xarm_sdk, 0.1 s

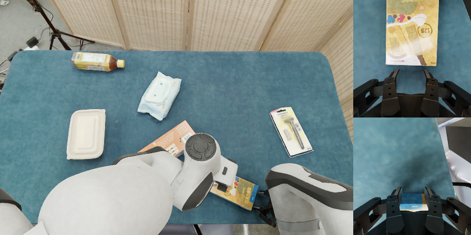R 282 -299 27, 10 29 -95, -94 35 0, 40. L 351 -118 30, -6 -18 -98, -94 35 0, 40. Camera 241 -10 844, 37 1 -93, 6 -100 1
right.set_servo_cartesian([281.6, -298.7, 26.9, 179.8, 17.8, -110.7])
right.set_gripper_position(403)
left.set_servo_cartesian([350.7, -118.3, 30.3, -179.9, -10.9, -110.5])
left.set_gripper_position(401)

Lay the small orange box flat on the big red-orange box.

right.set_servo_cartesian([286.1, -289.4, 26.3, 179.9, 17.8, -110.6])
left.set_servo_cartesian([348.4, -126.8, 29.3, -179.8, -11.0, -110.4])
